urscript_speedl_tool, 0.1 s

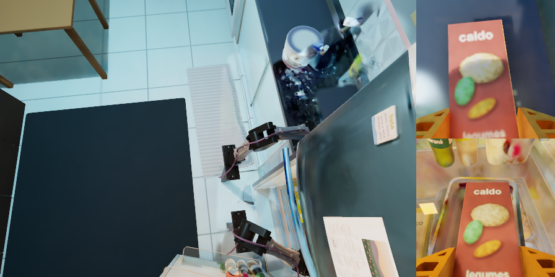R 559 1163 -203, 85 52 1, 2 -1 -100, 46. L 615 1179 377, 63 77 3, 5 0 -100, 46. Camera 1248, 0 95 31, 100 0 0

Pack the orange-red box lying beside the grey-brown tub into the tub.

speedl(in_tool([0.006, 0.000, 0.025, 0.07, 0.02, -0.03]), a=5) # right
rq_move(156) # right
speedl(in_tool([0.000, 0.000, 0.000, 0.00, 0.00, 0.00]), a=5) # left
rq_move(153) # left
